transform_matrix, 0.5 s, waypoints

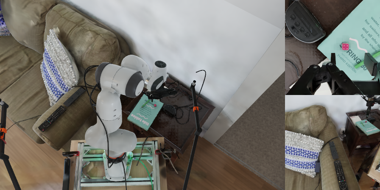R 367 -251 110, -19 4 -98, -22 97 9, 53. Camera -345 -155 1596, 45 0 -89, -2 -100 -1
matrix: -0.956 -0.223 -0.192 0.367 -0.235 0.971 0.044 -0.251 0.176 0.087 -0.981 0.110; gripper: 0.053

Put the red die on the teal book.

matrix: -0.954 -0.212 -0.211 0.363 -0.224 0.974 0.034 -0.250 0.198 0.079 -0.977 0.152; gripper: 0.087
